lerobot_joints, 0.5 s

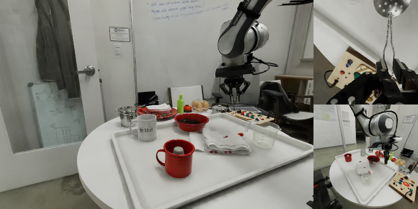R joints 2 29 -17 -111 -7 140 52, 606 -189 146, -2 -22 -97, 85 50 -13, 14. Camera 134 490 327, 85 -46 -26, -48 -88 -2
{"j1.pos": 2.1, "j2.pos": 29.1, "j3.pos": -17.1, "j4.pos": -110.9, "j5.pos": -7.4, "j6.pos": 140.5, "j7.pos": 52.2, "grip.pos": 17}

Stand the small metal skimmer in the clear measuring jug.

{"j1.pos": 23.9, "j2.pos": 13.9, "j3.pos": -33.9, "j4.pos": -130.2, "j5.pos": -38.7, "j6.pos": 139.2, "j7.pos": 98.3, "grip.pos": 0}
